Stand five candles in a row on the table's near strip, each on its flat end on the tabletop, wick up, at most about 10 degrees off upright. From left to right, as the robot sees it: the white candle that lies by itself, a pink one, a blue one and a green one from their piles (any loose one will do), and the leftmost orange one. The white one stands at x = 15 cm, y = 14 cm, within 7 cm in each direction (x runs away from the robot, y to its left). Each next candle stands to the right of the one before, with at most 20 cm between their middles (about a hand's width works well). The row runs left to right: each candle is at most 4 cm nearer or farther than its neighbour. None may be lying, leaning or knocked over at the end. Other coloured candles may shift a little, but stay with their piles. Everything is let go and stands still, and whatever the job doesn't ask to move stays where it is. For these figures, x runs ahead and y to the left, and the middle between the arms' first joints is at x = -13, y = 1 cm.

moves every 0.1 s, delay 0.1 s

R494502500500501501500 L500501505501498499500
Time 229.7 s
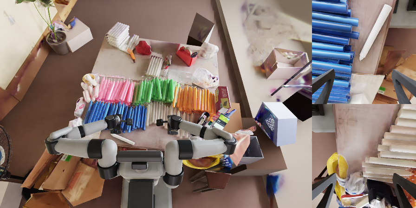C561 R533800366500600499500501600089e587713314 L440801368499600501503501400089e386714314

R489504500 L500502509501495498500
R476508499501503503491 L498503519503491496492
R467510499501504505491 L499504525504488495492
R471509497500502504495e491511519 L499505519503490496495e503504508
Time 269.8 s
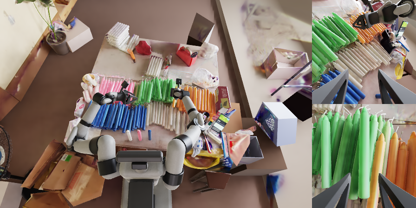C561 R541815449487579560599517499044e560741346 L471769412584547528549459423045e394753324

R494519499e489502505
R497512501e491498505 L501500501
R497507500 L502500501499500500500
R495502501500499501468 L505499501497500499500
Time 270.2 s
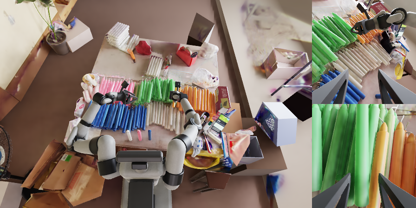C561 R540821449487579559599517499044e556743347 L471769412584547527548458423045e394752324

R498501501500499500468 L506499502496501500500
R500501500500500500482 L507498503496501500500
R500500500500500500491 L507496504497500500500
R500500500500500500491 L508496504497500500500
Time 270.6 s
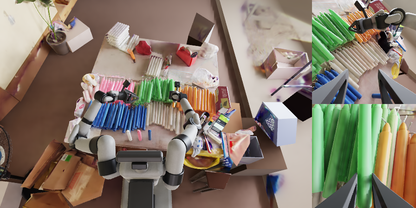C561 R540821449486579560598517499022e556742348 L474768412585548523547453425045e396752328

R500500500500500500491 L508498503496501500500
R500496499e500492501 L508498504496501500500
R501491499e502489501 L508497503497501500500
R504476496503498500490 L509497502497501500500
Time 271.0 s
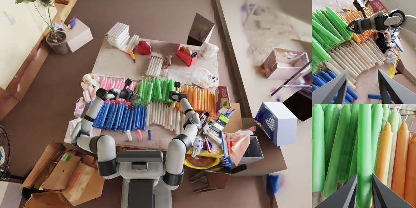C561 R539821449486579559599517500022e557741347 L477768413585549520546450427045e399751331

R507466492506496500490 L508497503496500500500
R509475495504497499490 L504498503
R507480488507495498490 L505498503498500500500
R498478478511490499490 L506499502497501500500
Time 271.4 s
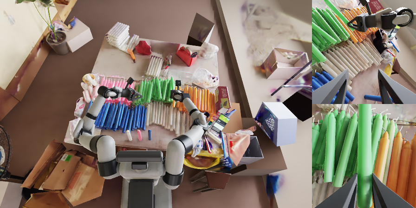C561 R540811446483575564598516507022e565736343 L479767414585550517545446429045e401750334

R501485481507493500490 L505499501
R505492483508494499490e517486483 L505497502498500500500
R494493478512490499490e518486481 L506498502497500500500
R486494470513486499490 L509498503496501500500
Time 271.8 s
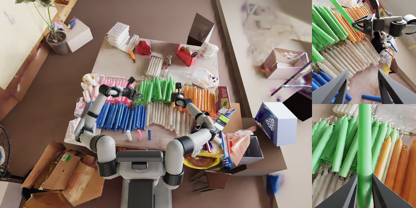C561 R537806437474565571596513524022e575731334 L482767415586550514544443431045e404749337

R491492474515487499490 L508498503496501500500
R493493474515487499490 L508497503497501500500
R491495471514487499490 L509497502497501500500e505489508
R488497469513487499490 L509498502496501500500e505487508
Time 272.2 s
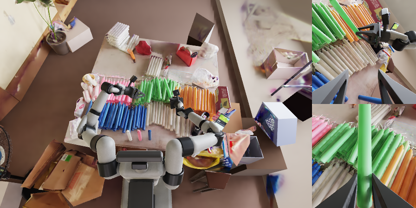C561 R533802428462550578591505541022e581728327 L484767415586551510543439434045e407748340

R488495471513487499490 L507496505497500500500
R488494472513487499490 L507495506498500500500
R488494472514487499490 L508496504497501500500
R488496472513487499490 L508499502496501500500
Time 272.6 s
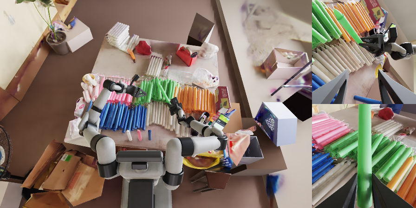C561 R528799416447533578580491559022e584728321 L488766417586551506542435437045e410744343

R489497474511488499490 L507498502497501499500
R492497481508491500490 L506498501e502487504
R494497485506493500490 L504499501498500501500e500486503
R495498486506494500490 L502497504
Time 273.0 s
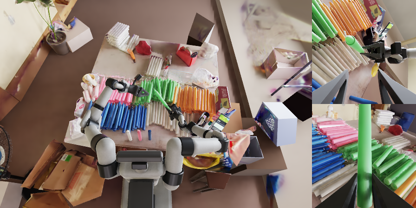C561 R524797408436523573571482568022e585729319 L492766415587550500540431439045e412741345

R495500487505495500490 L499497507500499500500
R496501490504496500490 L501498504
R499500492503498499490 L502498502
R500500494503498499490 L501498502500500500500e500491501
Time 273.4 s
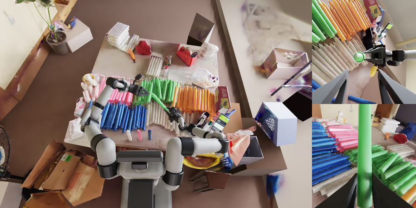C561 R521797404432519570567477571022e585730318 L492766417587550501540431440045e412739346

R500499494503498500490 L501499502e500489502
R499499495502498500490 L501497502500500500500
R500500495502498500490 L499497504
R500499495503498500490e503505495 L500499503
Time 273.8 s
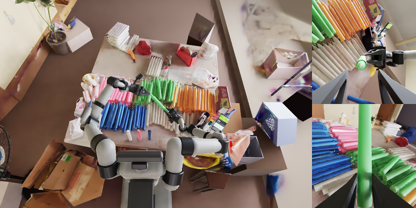C561 R520796402429516569564475572022e586731318 L492765417586550500540431440045e413737347

R501501497e503505495
R501502498
R498499499
R498498499
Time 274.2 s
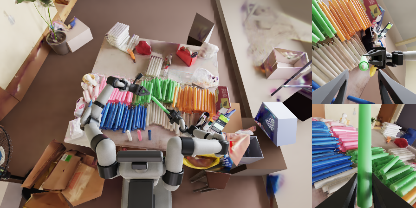C561 R522797401429516569564474572022e586732317 L492765417586550500541431441045e413736347

R498498499
hold
hold
hold
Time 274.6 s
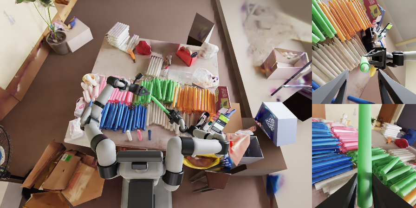C561 R521797401429516568564474572022e586732317 L492765418586550500541431440045e413737347

hold
L505505497
L510510494
L519519489499501501500
L525525485
L518517489
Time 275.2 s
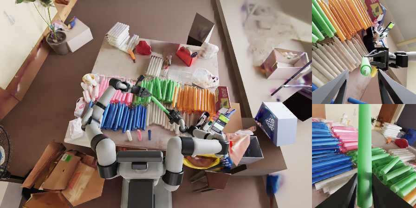C561 R521797401429516568564474572022e586732317 L496770416586551501542431440045e414739347

L515514491500502500492
L517515492501501500492
L514514492501500500495
L511512491
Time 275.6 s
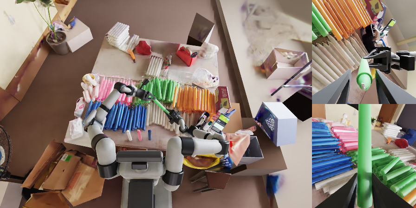C561 R521797401429516568564474572022e586732317 L503776412586551499540431439037e416744347

L504505498500500500474
L502501500500500500474
L502501499500500500487
L501501499500500500491
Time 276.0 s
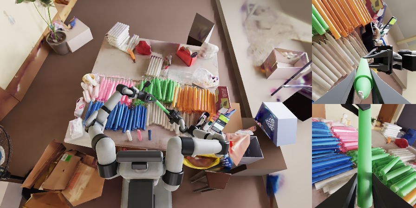C561 R521797401429516568564474572022e586731317 L505778411586551499540431439022e416746346

R500500500500500500526 L501501499500500500491
R501500500500500500526 L501501499500500500491
R505499496500500500518 L499501502
R509498492e506497490 L496501505
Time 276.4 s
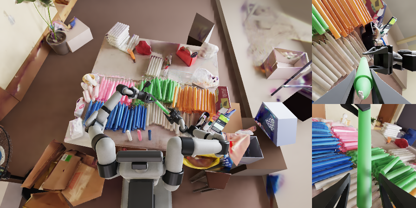C561 R521797401429516569564473572045e587731316 L505778411586551499540431439022e417746346

R517497487498502500500e508492485 L493501505501501501490
R523499483496503501500 L491500505502502502490
R525502495491507502500 L497502493506506504490
R521503507488511504500 L503507482508509507490
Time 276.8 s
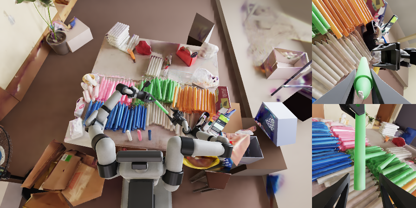C561 R528795397431518570566476571046e589728312 L504779411585553498540434437022e417745346

R515501516487513504500 L509509472510511508490
R514500519486513504500 L510508472511511508490
R515501519486513504500 L511508472511511508490
R515501519486513504500 L508511474511511509490
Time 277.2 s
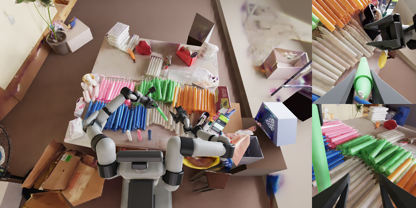C561 R536796404445530578581495559046e589724311 L509784398576564492535449421022e414744345

R515500520486513504500 L509509473512511509490
R515498522487513504500 L510508473512511508490
R514498523487514504500 L509509473512511508490
R512500522487514505500 L509510474512510509490
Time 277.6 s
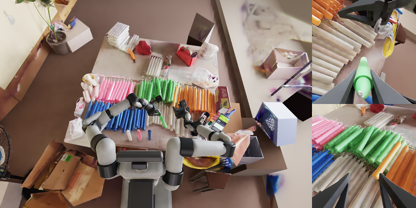C561 R542797412458544579590510542046e589722313 L513789386567574491525466410022e414743345

R512502522487514504500 L508509474512510509490
R514505521486514504500 L507510474511511509490
R510511521486514504500 L504512472511512509490
R505516522487513504500 L501513472512511509490
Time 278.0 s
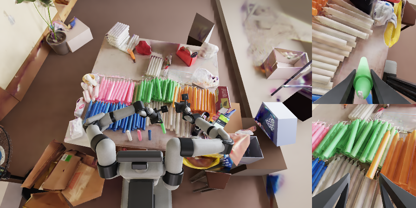C561 R547799420471557577595521521046e587723318 L517795374556583493514483402022e416741345

R499521519487512504500 L499514475511510509490
R498520516488511504500 L498512480509508507490
R498516513491509503500 L498509486508506506490
R499513511493507502496 L498509491506504504490
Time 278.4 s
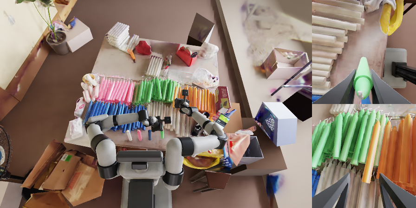C561 R547805428479567571596527503046e582728326 L517801364547588497503495400022e417741345

R500513508493507502500e487501516 L499509495504503503490
R500512507493506502500e487497515 L499507498503502502490
R499506507495504501500 L500506498503502502490
R499503508497504502500 L499506500503501501490
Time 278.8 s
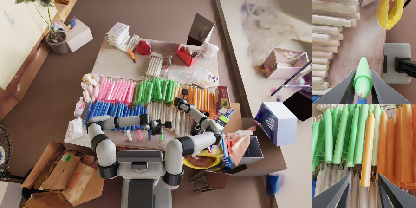C561 R546810430482573566595529493042e578730331 L517804361544590498498499400022e418741346

R501504505497504501500 L499504501
R502506503497503501500e492495508 L500503502
R501506502497503501500e491492509 L499505502
R500502505498503501500 L499506502
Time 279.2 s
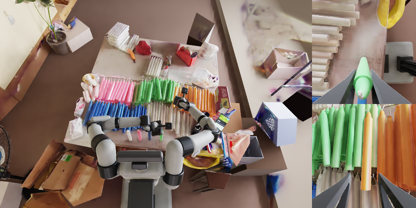C561 R547813431484576563595530488042e576730334 L517806360544590499498500400022e419741346

R499500507499503501500 L499506502
R500500504 L500503502
R502501501e495494504 L500502501
R502501500e496493504 L500502501
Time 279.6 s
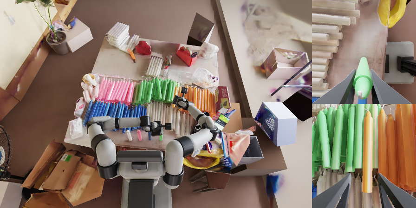C561 R546812433485576563594530486042e574729335 L516807361543590499498500400022e419742345

R501499502 L500502502
L500502501
R501500502 L499502501
R502501500 L500502501
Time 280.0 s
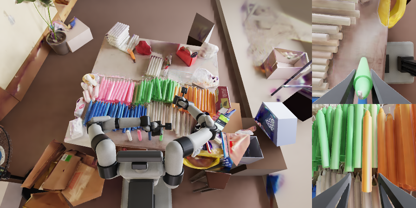C561 R546812433485576563594530486042e573728336 L517807361543590499498500400022e419742345

L500502501
L499502501
L499502501
L499502501
L499502501
L499502501
L499502501
L499502501
R498508501 L499501501500500501527
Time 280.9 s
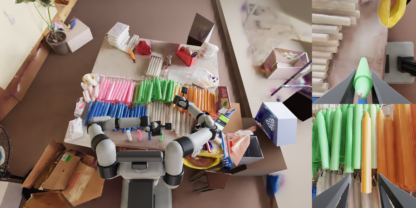C561 R547812433485576563594531485042e573728336 L517807361544590500498501400022e419742345

R496516501 L499500501500500501527
R492528499 L499500501500500501519
R490534499
R491530499e485512510 L499495501
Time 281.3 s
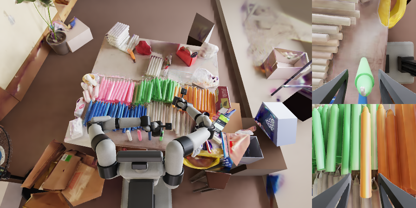C561 R545821433485576563594531485042e570732338 L517807361544590499498501400046e419742346

R492521500e486506509 L499491501
R494509503 L498480501
R495504505 L499471501
R498503502500500500469 L499466504
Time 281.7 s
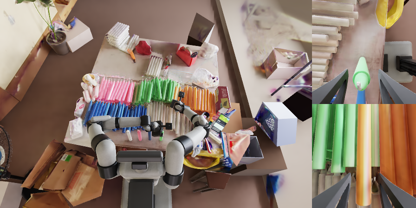C561 R543827433485576563594530485042e566735340 L518801360544590499497500400046e419740346

R500502500500500500469 L497468503
R501501499500500500483 L495472508499497499500
R500501500500500500490e495494504 L493477514497495498500
R500501500500499500490e494493504 L488484519495493497500
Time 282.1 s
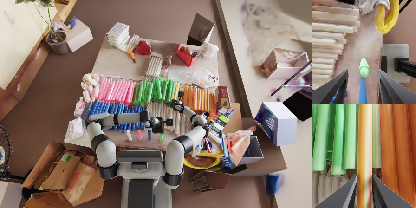C561 R543828434485576563594531485022e565735341 L517789363546589499500499400046e417736347

R500499501500499500490 L487488520493493496500
R501496499 L488490522492492495500e487492495
R502491498 L490490521492492494500
R505480494502498499490 L490489521492492494500
